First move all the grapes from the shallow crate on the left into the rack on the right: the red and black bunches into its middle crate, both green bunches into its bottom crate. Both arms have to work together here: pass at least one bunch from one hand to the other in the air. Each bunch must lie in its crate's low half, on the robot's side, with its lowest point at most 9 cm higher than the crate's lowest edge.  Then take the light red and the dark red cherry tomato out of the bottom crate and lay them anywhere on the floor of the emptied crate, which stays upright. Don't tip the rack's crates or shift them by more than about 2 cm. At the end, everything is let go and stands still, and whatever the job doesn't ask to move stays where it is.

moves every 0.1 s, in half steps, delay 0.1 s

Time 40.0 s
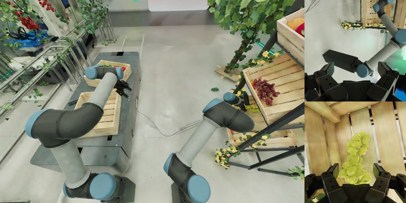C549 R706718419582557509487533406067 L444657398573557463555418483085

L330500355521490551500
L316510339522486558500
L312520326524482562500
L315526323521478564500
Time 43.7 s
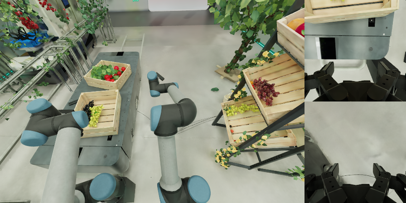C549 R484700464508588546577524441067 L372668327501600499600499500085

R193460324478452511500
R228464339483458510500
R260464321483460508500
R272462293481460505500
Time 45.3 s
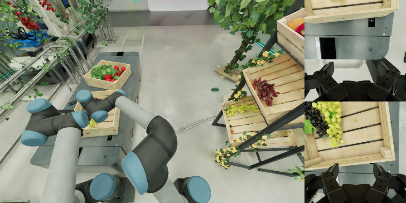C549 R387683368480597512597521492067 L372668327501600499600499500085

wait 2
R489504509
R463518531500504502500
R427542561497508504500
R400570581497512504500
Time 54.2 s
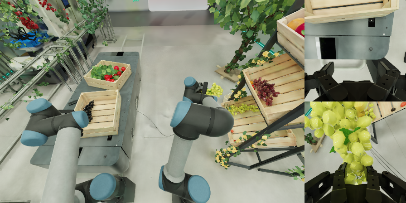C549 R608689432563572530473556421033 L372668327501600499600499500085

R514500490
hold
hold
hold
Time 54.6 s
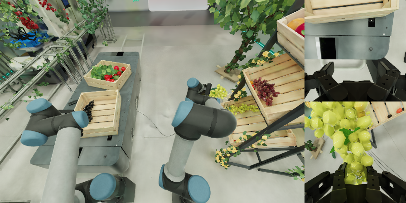C549 R610689431564572528472556422033 L372668327501600499600499500085

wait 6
R535518495498502498490
R626558477493508491490
R741608437484518484490
R696588444486514486490
R723604406484518486490
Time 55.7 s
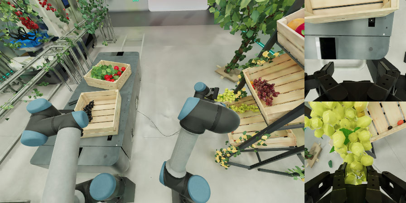C549 R641703423571568518470552420033 L372668327501600499600499500085

R734616371482520483490
R709606380484520488490
R657586385483516490490
R600556417489510494490
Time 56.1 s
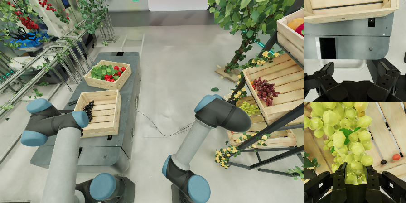C549 R672719405577564505466547419033 L372668327501600499600499500085

R587546429491508495490
R525510481
R502498502
hold
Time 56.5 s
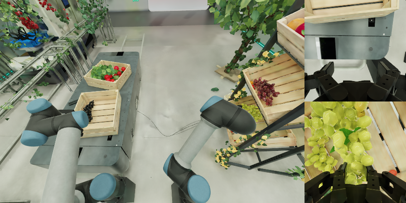C549 R682725396578563500464545418033 L372668327501600499600499500085

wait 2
R516524512504498501490
R546582533514490500490
R570634548520482501490
R563628541518482499490
R533572521508490499490
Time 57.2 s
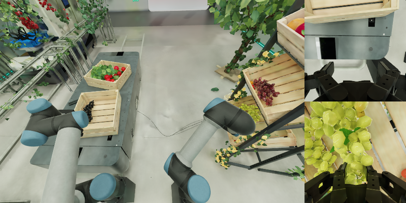C549 R692743403577562512470552420033 L372668327501600499600499500085

R510522503
hold
hold
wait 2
R500498500500500500540
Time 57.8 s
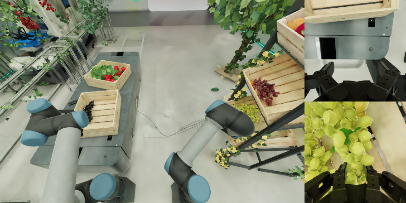C549 R693746403578562514472553420033 L372668327501600499600499500085

R498496500500500500540
R498496500500500500540
R498496500500500500535
R500498502500500500522
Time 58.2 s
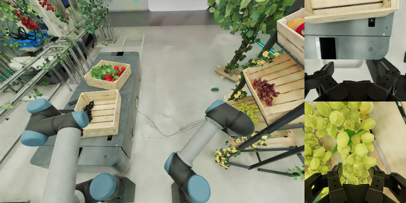C549 R693746403578562514472553420066 L372668327501600499600499500085

R500498502500500500509
hold
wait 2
R468474496
R409426485
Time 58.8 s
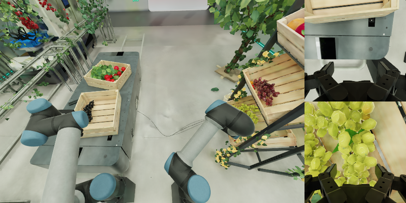C549 R692745403578562513472553420075 L372668327501600499600499500085

R384406480
R423436487
R476480497
hold
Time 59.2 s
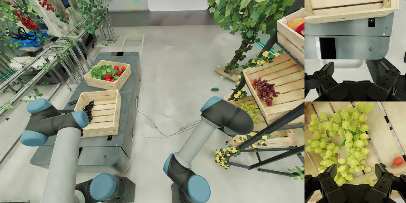C549 R677733401578562514472553420075 L372668327501600499600499500085

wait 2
L497500508
L486498530499500504500
L469496566501502508500
L451498604500504514500
L438504639500504518500
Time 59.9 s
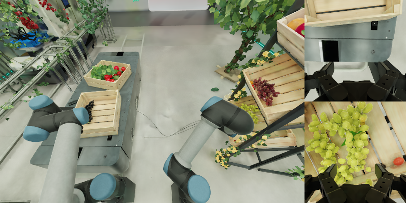C549 R677733401578562514472553420075 L367668337497600499600503499085

L430512668499504522500
L427526692501504524500
L426542710502506527500
L429562722502506527500
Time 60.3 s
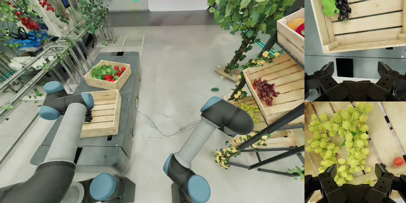C549 R677733401578562514472553420075 L354672369482598499598518496085

L434580725502506529500
L443598722502506529500
L453610709502504527500
L461618692503504525500
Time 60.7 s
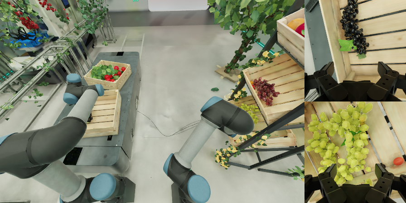C549 R677734401578562514472553420075 L343688408465594502593535493085

L473620668503504523500
L480614641503504521500
L488602613504502517500
L492580584502502512500
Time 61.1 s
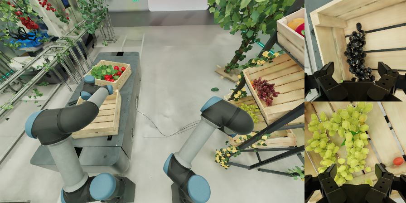C549 R677734401578562514472553420075 L339708435454588504588547492085

L499552552501500508500
L501524524
L503508508
L502502502
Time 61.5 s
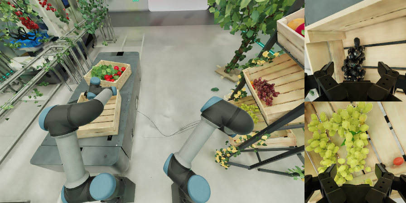C549 R677734401578562514472553420075 L338714441450587505586550493085

L502502502
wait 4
L481534505
L446598511
L430626510
L451588503
